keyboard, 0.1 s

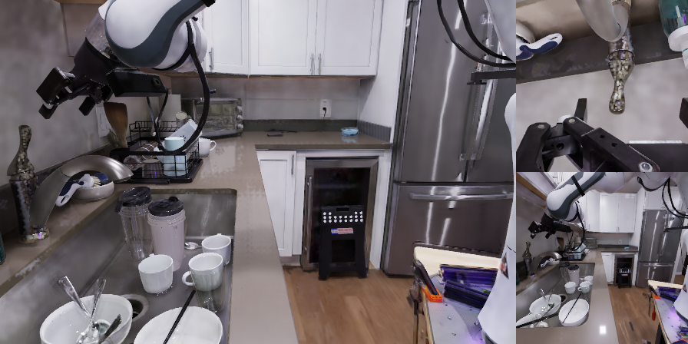R -384 46 632, -68 71 18, -26 0 -97, 88. Camera 323, 0 25 97, 100 -1 0

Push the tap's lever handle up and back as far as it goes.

esc
